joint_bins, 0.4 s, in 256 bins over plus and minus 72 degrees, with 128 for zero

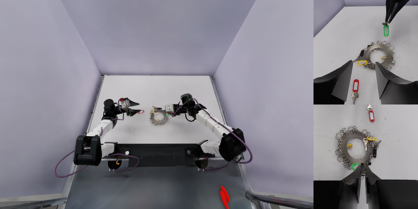R joints 27 73 51 -26 -40 -64, 257 -78 167, 17 81 -56, 91 9 40, 8. L joints -3 68 26 35 68 15, 274 136 203, 32 -95 -6, -94 -31 -15, 48. Camera -165 8 956, 52 0 -85, -1 -100 0

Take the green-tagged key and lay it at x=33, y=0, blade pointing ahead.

134 148 136 167 105 159 0 116 138 125 157 126 122 129
